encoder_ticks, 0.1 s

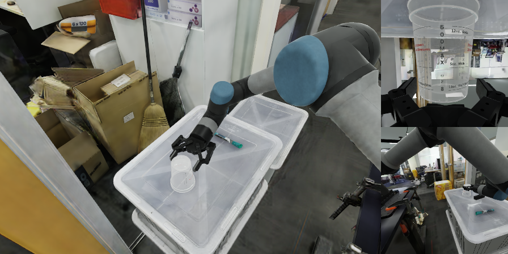R joints -204 -19 61 -57 -30 14, 691 75 101, -8 99 -13, -100 -8 2, 85. Camera 385 408 713, 44 -56 -70, -81 -58 -5
-273,1830,2743,1399,1710,2208,85

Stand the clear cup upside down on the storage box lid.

-302,1722,2839,1347,1670,2259,85
